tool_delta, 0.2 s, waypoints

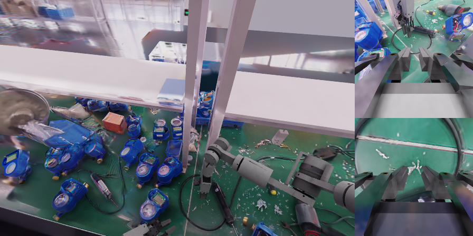R 136 918 360, 0 100 0, 11 0 99, 30. L -27 778 171, 60 64 47, 62 -1 -78, 17. Base. Camera 954, 0 71 71, 100 -1 0

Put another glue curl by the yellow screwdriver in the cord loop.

R508497510500500500498 L500500500500500500502 B500500500
